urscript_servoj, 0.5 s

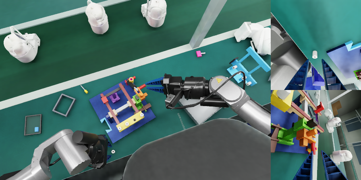R joints -6 -48 19 -95 66 -40 -62, 392 -125 134, 45 80 -38, 52 11 85, 19. L joints -32 58 -60 -125 57 69 -47, 193 120 50, -9 -24 -97, 94 -34 0, 31. Camera 144 23 878, 31 -11 -94, -33 -95 0
servoj([-0.1099, -0.8389, 0.3384, -1.6522, 1.1436, -0.6929, -1.0773]) # right
rq_move(206) # right
servoj([-0.5518, 1.0106, -1.0394, -2.1898, 0.9963, 1.2086, -0.8270]) # left
rq_move(176) # left

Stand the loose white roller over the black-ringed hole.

rq_move(207) # right
servoj([-0.5274, 0.9685, -1.0662, -2.1345, 0.9532, 1.1803, -0.8249]) # left
rq_move(178) # left
